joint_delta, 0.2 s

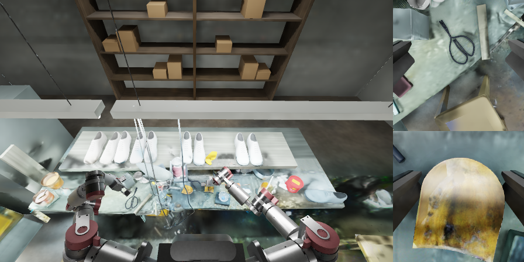R joints 158 -98 -126 -29 23 72 39, 510 -92 29, 35 6 -94, 4 -100 -5, 69. L joints 32 48 -66 -123 -71 129 -29, 370 454 301, 27 -2 -96, -64 -75 -17, 82. Camera -71 21 1292, 68 -1 -73, 0 -100 1

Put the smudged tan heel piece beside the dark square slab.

R489498521526486471483487
